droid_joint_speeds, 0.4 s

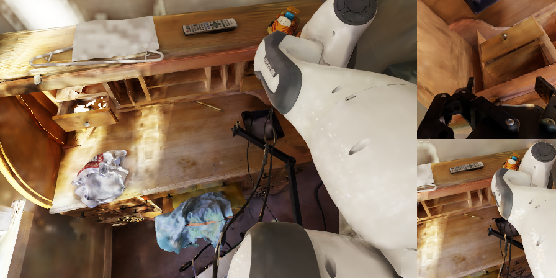R joints -47 4 0 -111 5 152 5, 526 491 582, 40 43 -81, -61 78 12, 87. Camera 3 179 1026, 26 42 -87, 85 -53 0

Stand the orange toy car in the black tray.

[0.28, 0.17, -0.03, 0.49, -1.09, -0.08, 1.38, 0.00]
